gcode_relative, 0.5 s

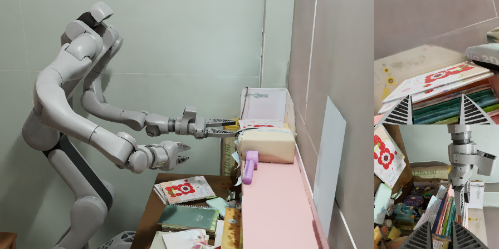R 390 -259 357, 43 86 -29, 13 26 96, 29. L 559 -5 365, 100 -1 -1, -1 -96 -29, 70. Camera 543 -1768 1023, -9 93 -34, 100 10 0

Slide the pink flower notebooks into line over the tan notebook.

T1 G91 G1 X0.0 Y0.0 Z0.0 A0.0 B0.0 C0.0 S29.7
T2 G91 G1 X1.8 Y0.7 Z0.4 A-13.3 B0.0 C0.2 S72.2
